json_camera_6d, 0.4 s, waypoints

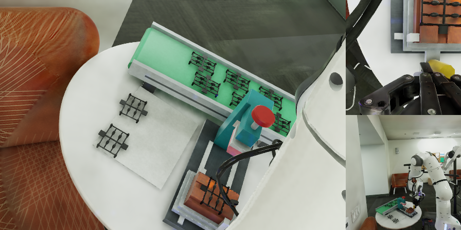R 143 203 834, -53 41 74, 34 -69 63, 0. Camera 702, 40 -60 -69
{"arm": {"position": [0.143, 0.203, 0.834], "rotation": [-0.772, -0.592, -0.231, 0.344, -0.695, 0.632], "gripper": 0.000}}

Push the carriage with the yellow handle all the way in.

{"arm": {"position": [0.162, 0.161, 0.883], "rotation": [-0.755, -0.616, -0.224, 0.356, -0.672, 0.650], "gripper": 0.000}}
